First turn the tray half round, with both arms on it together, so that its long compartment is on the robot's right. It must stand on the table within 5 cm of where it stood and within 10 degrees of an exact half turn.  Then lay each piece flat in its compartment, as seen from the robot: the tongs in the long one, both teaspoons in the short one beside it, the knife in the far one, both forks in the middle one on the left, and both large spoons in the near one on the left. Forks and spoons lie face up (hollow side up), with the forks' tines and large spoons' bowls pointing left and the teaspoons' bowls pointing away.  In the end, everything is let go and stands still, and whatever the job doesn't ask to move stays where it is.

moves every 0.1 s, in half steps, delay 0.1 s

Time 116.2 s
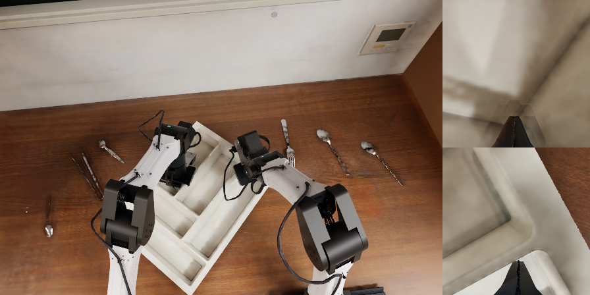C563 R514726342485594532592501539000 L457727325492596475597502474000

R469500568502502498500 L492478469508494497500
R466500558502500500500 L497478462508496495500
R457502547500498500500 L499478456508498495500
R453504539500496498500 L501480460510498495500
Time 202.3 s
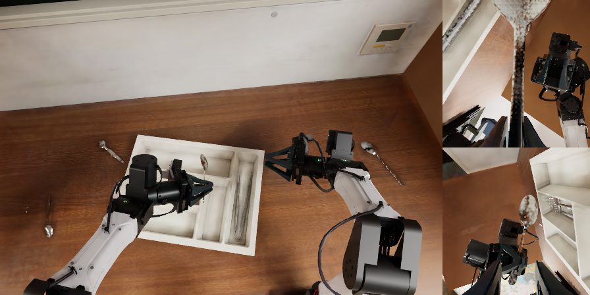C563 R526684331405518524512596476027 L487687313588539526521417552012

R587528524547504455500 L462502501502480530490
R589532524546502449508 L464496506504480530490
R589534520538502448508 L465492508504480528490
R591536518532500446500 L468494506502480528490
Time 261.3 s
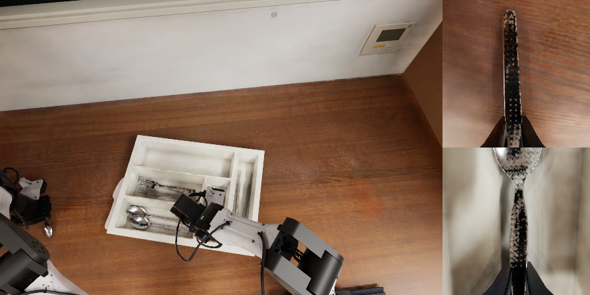C563 R485729300495596528598510485010 L355731303498600499596502527010

R500500500498500500514 L508508495498500496507
R500500500498500500511 L510508495
R500500500500500500506 L510508495
L508508495
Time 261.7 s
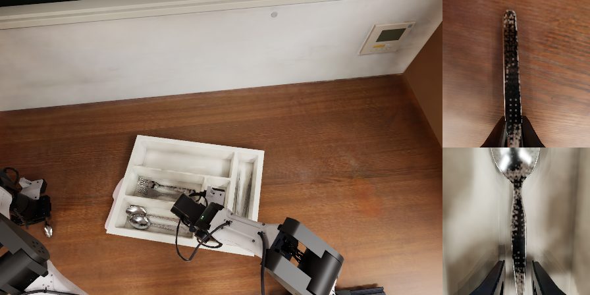C563 R485729300495596528598509484021 L355731303498600499596502527010

L508508495
L508508495
L508508495
L510508495
L508508495
L508508495
L508508495
L508508495
L508508495
L508508495
L508508495
L510508495
L508508495
L508508495
L508508495
R492482503 L504490500498502496490
R485466507 L498472506
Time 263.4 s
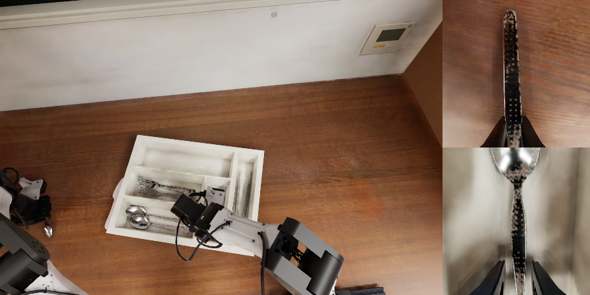C563 R485729300495596528598509484021 L355731303498600499596502527010

R486428503 L507446511504504498491
R488394499 L511426521514508503491
R490394503499500514500 L526410528526516508491
R483398513496502528500 L544394531536524508491
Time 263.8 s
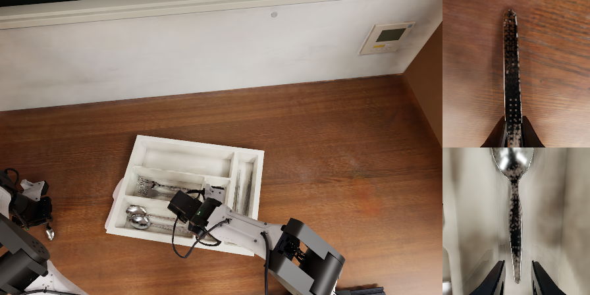C563 R485723299498597524599506484021 L359729300504600496596498527010

R485412513490500533500 L556390532543530511491
R493426514486500531500 L565396541547536511491
R493430510484498531500 L576410537548538507491
R489428507484496531500 L580416536548540507491
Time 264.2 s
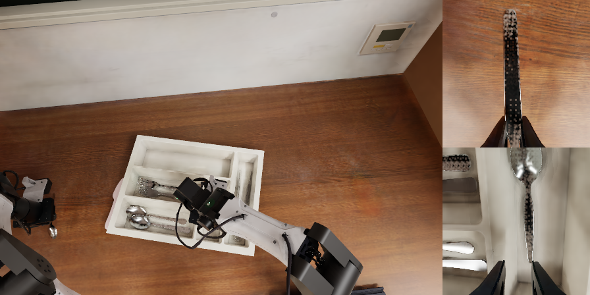C563 R484715301485597517597518482021 L368719301501599512599497516010

R489426507484494533500 L582420536550542505491
R489424507486494533500 L584418536550544507491
R489426507486494535500 L584420536552544508491
R490426505486494535500 L586422534552544508491
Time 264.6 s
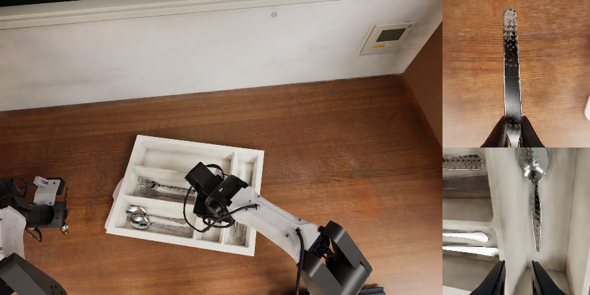C563 R484710302473596507594528479021 L380712303504595531600496499010

R490426505484494535526 L586424532554546506491
R488424505486494535526 L588426530554546506491
R488424505486494535512 L590428528554546506491
R490426503486494535500 L592430528554546506491
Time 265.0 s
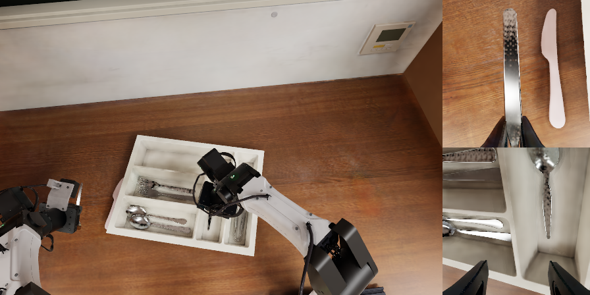C563 R484705303460591496589538475046 L392706305510586550598500481010

R490428503486496535500 L592430526554546506491
R490430503486496535500 L593432524554546506491
R490430501484494535500 L593432522552546506491
R492432503484494535500 L593432520552546506491
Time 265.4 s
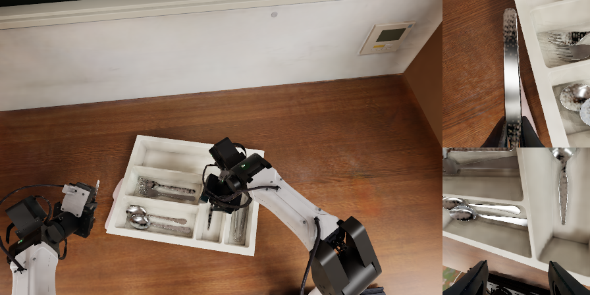C563 R484700304447584488582548470046 L405702307519573566593508464010

R490436505484494533500 L593434518552546506491
R490444503482494533500 L595436515552546506491
R490446503482496533500 L597438511552544506491
R492446503482496533500 L598440509552544504491
